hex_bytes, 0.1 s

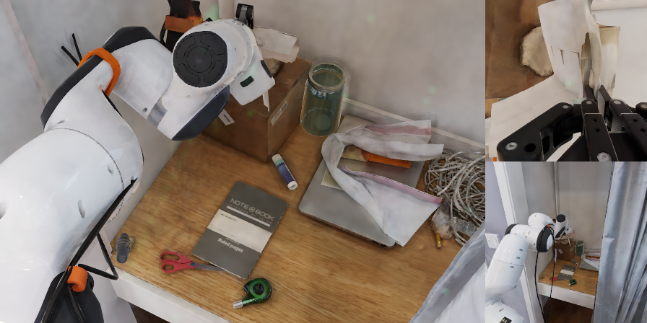R 8 659 767, 18 59 79, 16 -81 57, 9. Camera 1023, 0 80 59, 100 0 0

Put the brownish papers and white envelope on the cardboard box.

7EB82385F7CD7ED81CFFF
